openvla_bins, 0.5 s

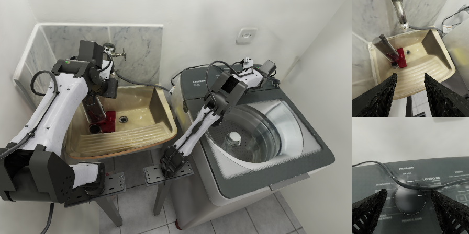R 319 -225 928, -27 -38 88, 96 -3 27, 89. L -264 -101 656, -9 3 100, 99 11 9, 56. Camera 904, 15 -63 -76

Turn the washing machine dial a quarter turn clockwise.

128 128 128 128 129 129 243 128 128 128 128 128 128 153
